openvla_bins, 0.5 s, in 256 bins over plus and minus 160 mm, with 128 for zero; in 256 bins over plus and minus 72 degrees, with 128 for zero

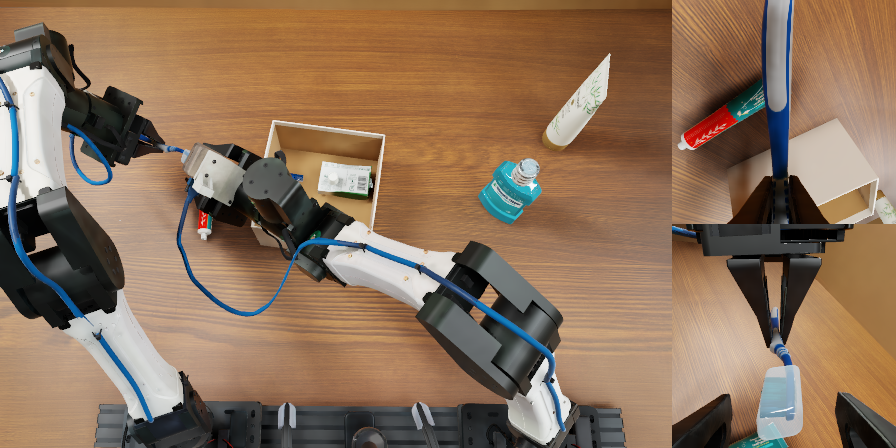R -191 -85 818, -77 -46 45, 48 -87 -7, 52. L -273 -121 863, 44 17 88, 41 -91 -3, 9. Camera 927, 0 -30 -95

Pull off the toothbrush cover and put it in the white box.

124 126 130 128 128 128 137 128 128 128 128 128 128 0
